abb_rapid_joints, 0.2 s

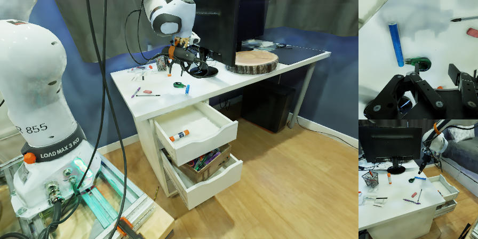R joints 18 25 -10 -118 47 145 -56, 608 146 114, 12 38 -92, -50 82 28, 57. Camera -33 -487 432, 58 59 -57, 66 -74 -9
MoveAbsJ [18.5,25.1,-9.8,-117.7,46.5,145.3,-56.3], vmax, fine, tool0;
g_MoveTo 57.1;

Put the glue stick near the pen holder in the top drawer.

MoveAbsJ [15.8,29.2,-4.1,-113.3,53.8,150.0,-69.2], vmax, fine, tool0;
g_MoveTo 56.3;
